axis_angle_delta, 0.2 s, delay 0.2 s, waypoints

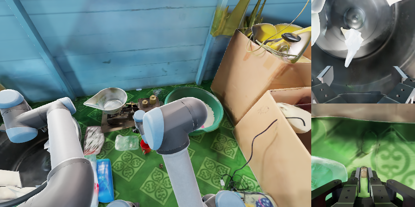R 508 142 57, 18 3 -98, 21 -98 1, 9. L 376 678 362, 15 31 -94, 5 94 33, 85. Camera -43 71 1008, 66 -4 -75, -4 -100 1

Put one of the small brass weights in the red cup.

right position: 0.0 0.0 0.5; rotation: 0.84 -0.02 -0.53 0.5; gripper: 0.0
left position: 0.0 0.0 0.0; rotation: -0.02 -0.91 -0.41 0.2; gripper: 8.5
